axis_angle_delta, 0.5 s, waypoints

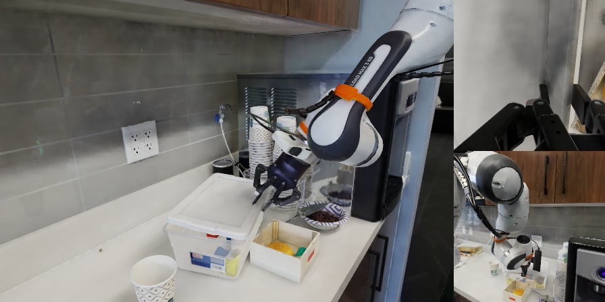R 534 -6 130, 50 27 -82, -76 -32 -56, 26. Camera 113 550 488, 67 -69 -29, -72 -69 -3

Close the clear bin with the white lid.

position: -0.2 0.8 -0.5; rotation: -0.99 -0.11 0.02 1.8; gripper: 0.0
